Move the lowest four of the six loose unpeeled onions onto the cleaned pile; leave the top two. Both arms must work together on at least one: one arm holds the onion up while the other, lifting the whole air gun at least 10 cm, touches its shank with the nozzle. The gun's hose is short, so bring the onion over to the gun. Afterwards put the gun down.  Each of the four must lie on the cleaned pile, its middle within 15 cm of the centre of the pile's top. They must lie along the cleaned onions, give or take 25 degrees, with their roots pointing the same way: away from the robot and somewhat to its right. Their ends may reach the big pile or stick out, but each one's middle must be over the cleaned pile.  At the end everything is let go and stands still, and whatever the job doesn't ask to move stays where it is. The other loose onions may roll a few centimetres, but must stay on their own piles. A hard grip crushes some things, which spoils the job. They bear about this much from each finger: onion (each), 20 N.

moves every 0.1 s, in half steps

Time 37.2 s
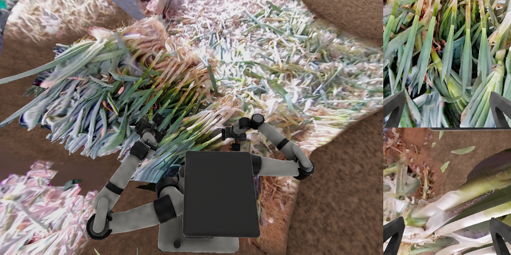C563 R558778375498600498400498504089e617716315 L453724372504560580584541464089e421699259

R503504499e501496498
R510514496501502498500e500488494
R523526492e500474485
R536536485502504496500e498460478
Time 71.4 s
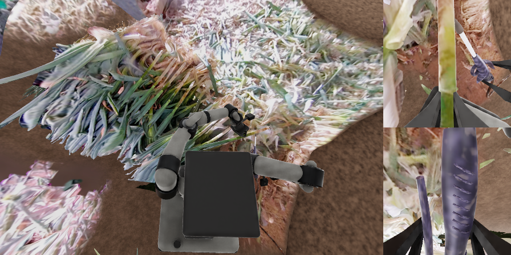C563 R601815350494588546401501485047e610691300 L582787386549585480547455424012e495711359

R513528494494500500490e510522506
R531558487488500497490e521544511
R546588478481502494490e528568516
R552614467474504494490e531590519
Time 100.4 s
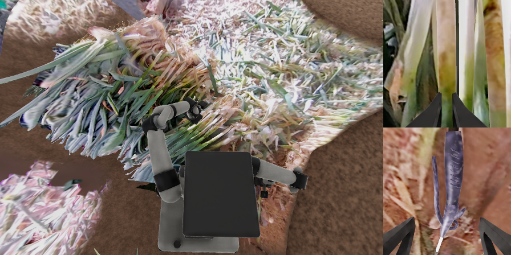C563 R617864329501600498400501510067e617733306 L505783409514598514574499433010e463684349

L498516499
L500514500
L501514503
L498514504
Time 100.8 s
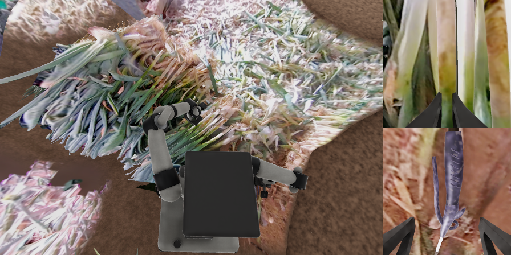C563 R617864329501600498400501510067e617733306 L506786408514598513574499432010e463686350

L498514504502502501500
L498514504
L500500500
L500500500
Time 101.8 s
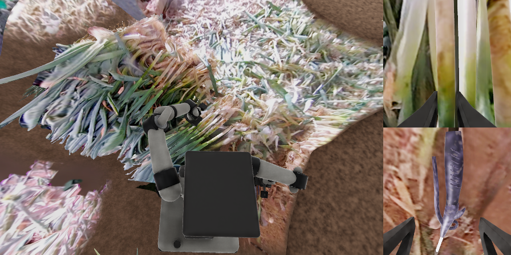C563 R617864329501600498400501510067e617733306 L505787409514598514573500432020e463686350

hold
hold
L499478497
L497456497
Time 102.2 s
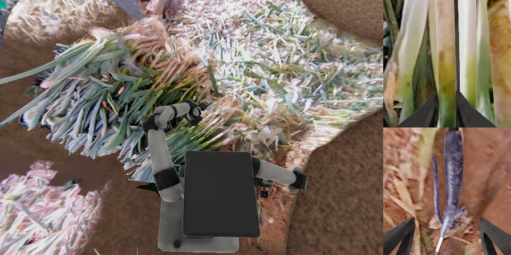C563 R617864329501600498400501510067e617733306 L505786408513598514573501431020e463685349

L497434497500500500512
L497426497499498497512
L501450498501498498507
L501480498
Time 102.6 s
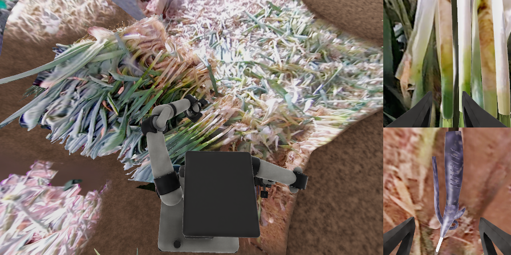C563 R617864329501600498400501510067e617733306 L505775408512598515573501432031e463680345

L504498495
hold
hold
hold
L498496510501498498500e497502501
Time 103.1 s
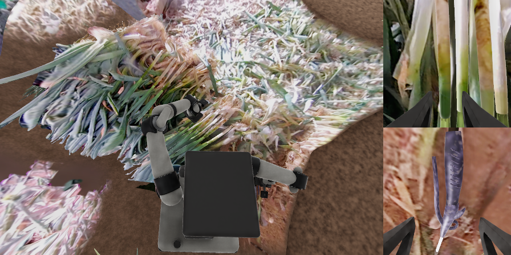C563 R617864329501600498400501510067e617733306 L505775408513598515573501431031e463680345

L487492538506496496500e498506506
L470486579513492494500e498512510
L452478612520490493500e500518515
L438470630525490493500e501522518
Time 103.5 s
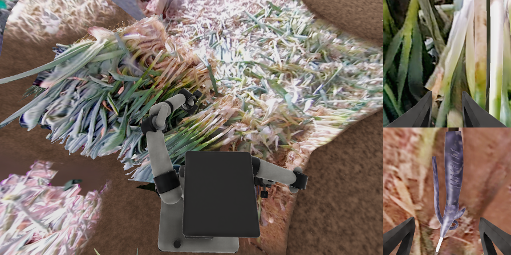C563 R617864329501600498400501510067e617733306 L497771425515596525577504437031e462682347

L424466633526488495500e503526520
L411462630525488497500e504530521
L403460618524490499500e506530522
L398458603523492503500e505528519
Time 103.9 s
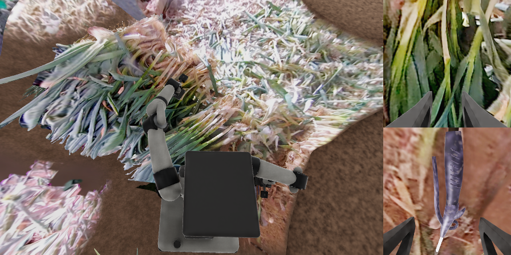C563 R617864329501600498400501510067e617733306 L476762450513589543583514446031e463688351

L400462582520492504500e504526517
L412468562516494504500e505524515
L434476540511496505500e504518510
L463488522505498504500e504512506
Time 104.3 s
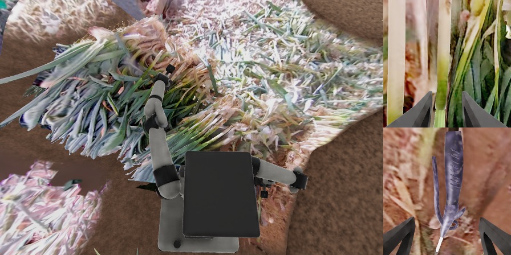C563 R617864329501600498400501510067e617733306 L459755462508585553585522452031e463691353

L487498510e503506503
L507502503
L506502500
hold
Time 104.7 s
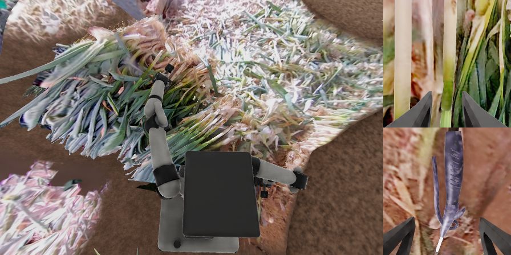C563 R617864329501600498400501510067e617733306 L458756462507585553585522452031e463692354

hold
hold
hold
hold
hold
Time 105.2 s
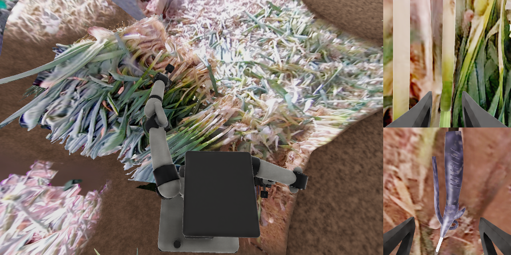C563 R617864329501600498400501510067e617733306 L459756462508585553585522452031e463693354

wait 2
L501518507502504501500
L501532513502506501500
L501536513
L504528512
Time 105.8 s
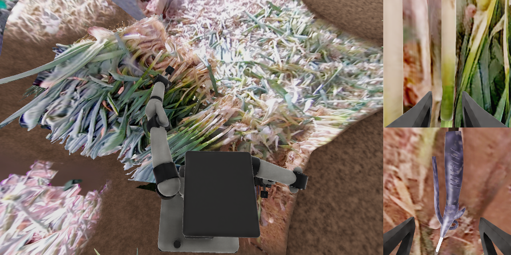C563 R617864329501600498400501510067e617733306 L458761464508585552584523450031e464696356

L507518514
L507514514
L508516512
L506514511
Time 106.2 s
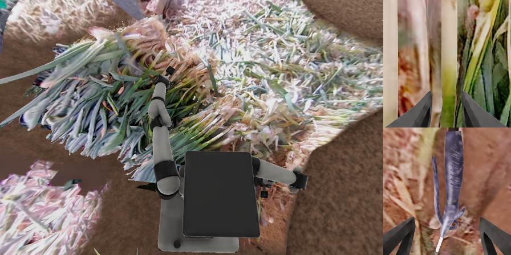C563 R617864329501600498400501510067e617733306 L458764466508585552584523450031e467700358

L508510507
L506508507
L504508510
L503508508
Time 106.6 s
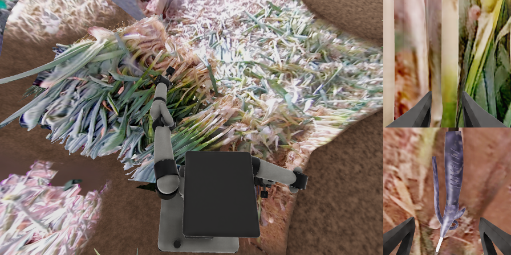C563 R617864329501600498400501510067e617733306 L458766468508585553584523450031e469702359

L507506505501504498495
L506500502501502498495
L506498502502502501492
L501498503502500501492
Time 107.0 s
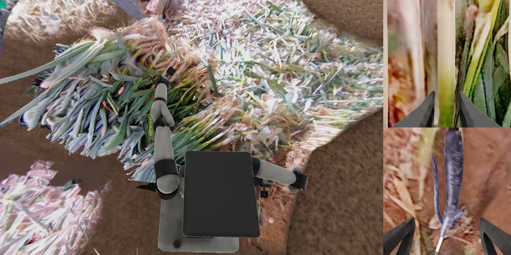C563 R617864329501600498400501510067e617733306 L459767468509585552583522449022e469703359

L499498502502500501492
L499498502502500501492
L501498503502500501492
L504500502500502500494
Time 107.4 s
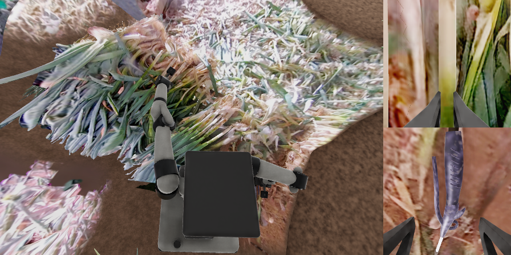C563 R617864329501600498400501510067e617733306 L459767468509585553583523449012e469703359

hold
hold
hold
hold
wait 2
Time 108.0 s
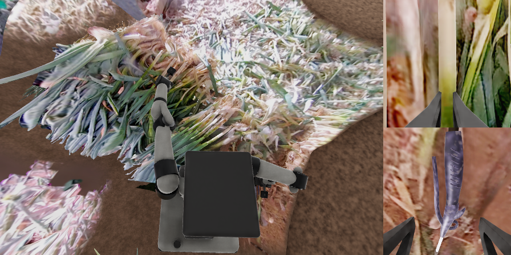C563 R617864329501600498400501510067e617733306 L460767468509585553583523449011e469702359

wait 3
L500476496
L503452493500498500500
L522448472496498498500
L530458454494500500500
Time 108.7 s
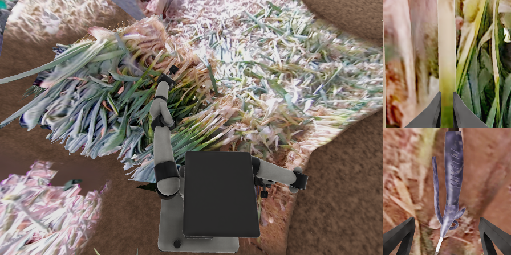C563 R617864329501600498400501510067e617733306 L465761464511586551582520447011e468697357

L530470443491500501500
L512478466
L512482464497500501500
L523494449493500501500
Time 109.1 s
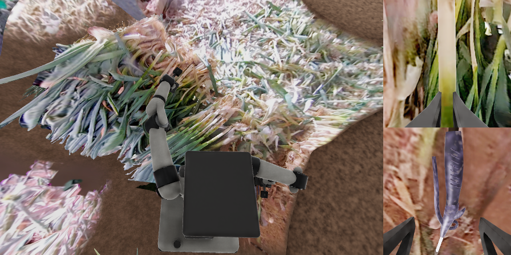C563 R617864329501600498400501510067e617733306 L471759455512588546581518445011e464689352

L536494437489502500500
L518488466
L519498464496500500500
L520510452495498502500
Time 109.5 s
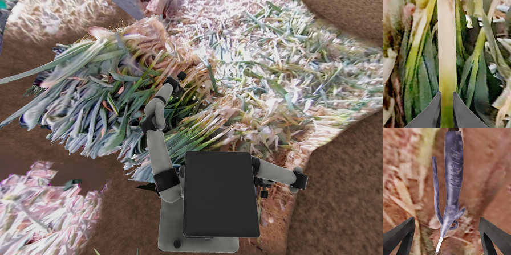C563 R617864329501600498400501510067e617733306 L478759447514590542580515442011e461684348

L536516437491502501500
L521504463
L517506464496500500500
L519512454493498501500
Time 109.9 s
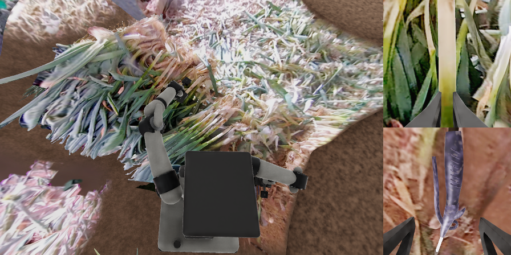C563 R617864329501600498400501510067e617733306 L484762438515591538579512440011e460681346

L536520439489502500500
L519510463495502502500
L521510463496502500500
L522514455495500502500
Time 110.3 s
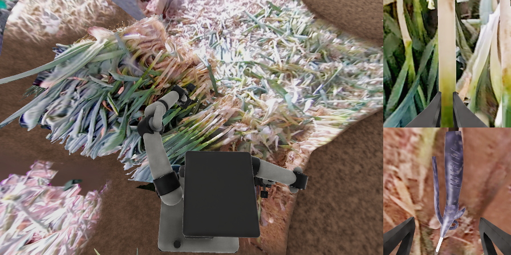C563 R617864329501600498400501510067e617733306 L490765429516593533578509438011e459679344

L537522440491502501500
L523512464
L524514469496502500500
L529520460496502500500
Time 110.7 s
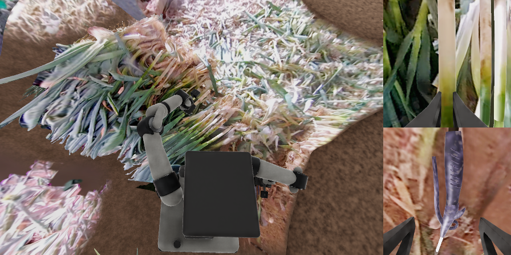C563 R617864329501600498400501510067e617733306 L497769420516595528577506437011e459679343

L541528447492504499500
L525518465
L517514479497500501500
L517516479496500500500
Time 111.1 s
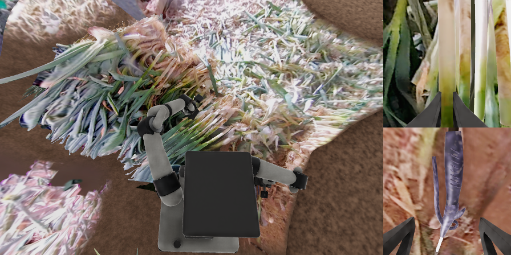C563 R617864329501600498400501510067e617733306 L502773414517595525577503436011e460679343

L521520474e496512509
L520518478496502500500e494512510
L518514482
L510510487497502501500
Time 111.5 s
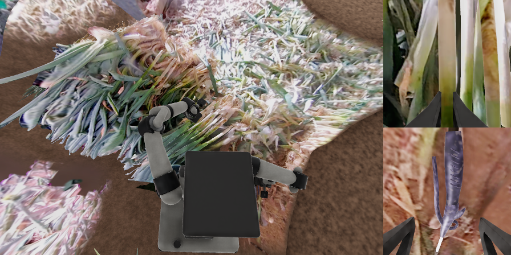C563 R617864329501600498400501510067e617733306 L505777410517596522575501434011e460680345

L511506489
L512506487
L512506487498500499500
L514508486496502498500
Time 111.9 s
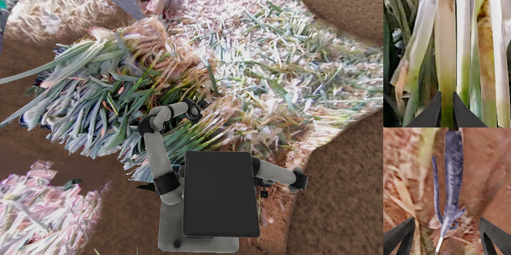C563 R617864329501600498400501510067e617733306 L506778409517596521575501434011e460681345

L510506491
L507502494
L503500497
L503500497
L503498497
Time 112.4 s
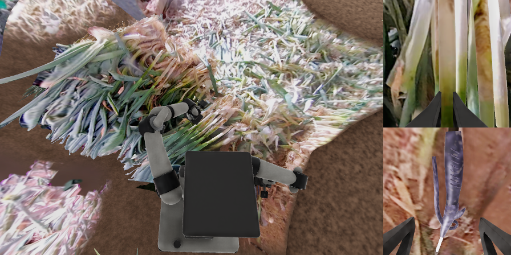C563 R617864329501600498400501510067e617733306 L507778408518596520575500434011e460681346

L503498499
hold
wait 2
L503504499
L503512497
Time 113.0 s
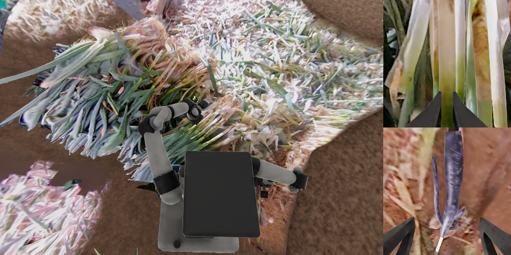C563 R617864329501600498400501510067e617733306 L507779408518596520575500434011e460681346

L502516496499498502500
L504514495
L502514496
L498516499
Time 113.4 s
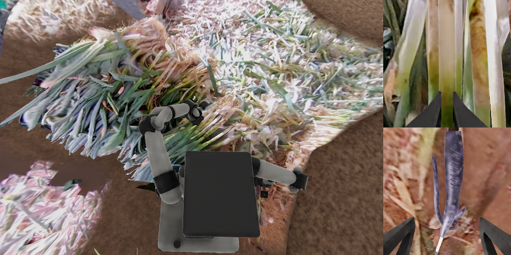C563 R617864329501600498400501510067e617733306 L508780407518596520575500434011e460682347

L496520500
L496518500
L494518500
L494520500
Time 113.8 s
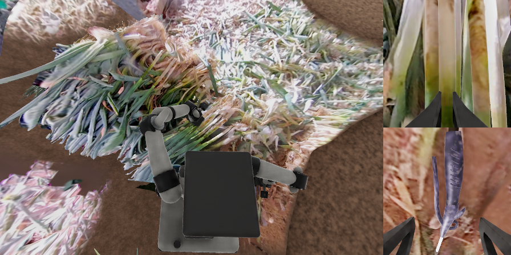C563 R617864329501600498400501510067e617733306 L509783407518596520575499434011e460683348

L494522500
L500500500500500500500
L500500500
hold
L496504500
L496502500500500500510
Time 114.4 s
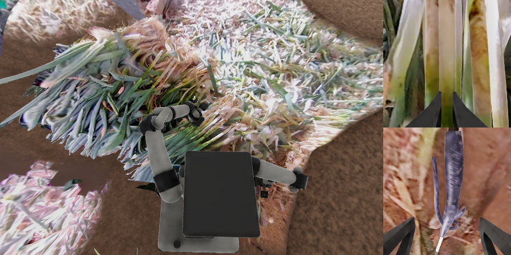C563 R617864329501600498400501510067e617733306 L509783407519596520575499434012e460684348

L496502498500500500511
L496504498499500502507
L497504501
hold
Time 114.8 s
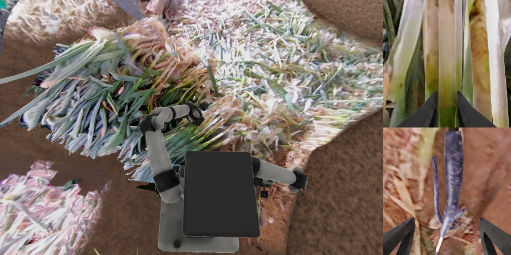C563 R617864329501600498400501510067e617733306 L509783407518596520575499434020e461684348

hold
hold
hold
hold
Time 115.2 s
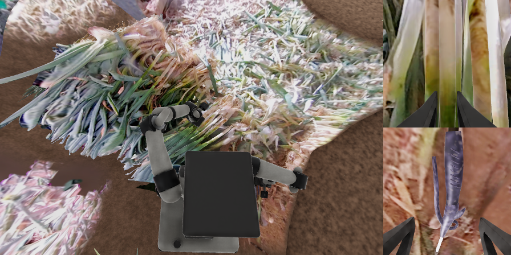C563 R617864329501600498400501510067e617733306 L509783407518596520575499434020e461684348

hold
L497476497
L494452493
L495424491501500498513
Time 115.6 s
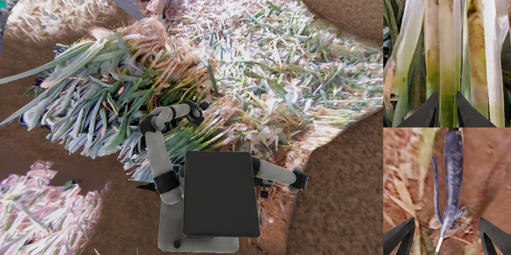C563 R617864329501600498400501510067e617733306 L508779406517597520575500434023e461681345

L494408493501500498513
L494398493501500498508
L495394491
L499434493
